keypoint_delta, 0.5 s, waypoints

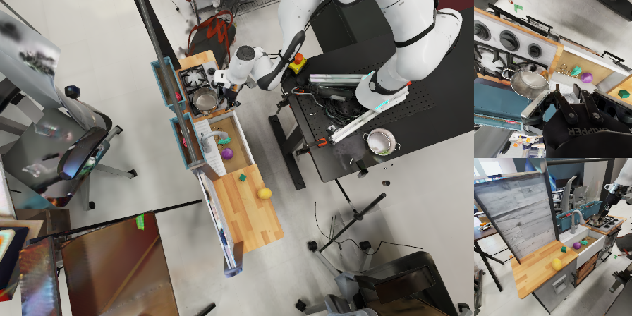R -57 1109 489, -27 94 -18, 66 5 -75, 41. Camera 1244, 0 98 20, 100 0 0

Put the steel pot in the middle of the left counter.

R461501528503499474504494488
